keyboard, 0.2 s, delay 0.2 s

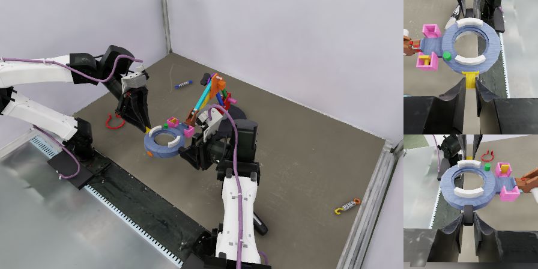R -47 570 470, -81 20 55, 58 16 80, 16. L -169 561 563, 70 39 -60, -58 -19 -79, 16. Camera 776, 0 73 68, 100 1 0

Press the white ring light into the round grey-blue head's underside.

R> x16 L> w3 k1 q1 l2 x16
